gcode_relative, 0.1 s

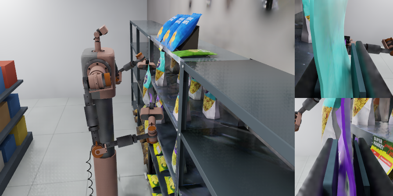R 341 -142 7, 14 98 16, 99 -14 2, 10. L 365 194 169, -3 -100 0, -100 3 6, 11. Camera 87 -1768 654, 13 93 -34, 99 -14 0

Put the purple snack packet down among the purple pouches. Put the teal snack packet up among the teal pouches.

T1 G91 G1 X0.1 Y0.0 Z-5.5 A0.0 B-0.1 C0.2 S0.0
T2 G91 G1 X1.0 Y-0.7 Z5.1 A0.0 B0.0 C0.0 S0.0
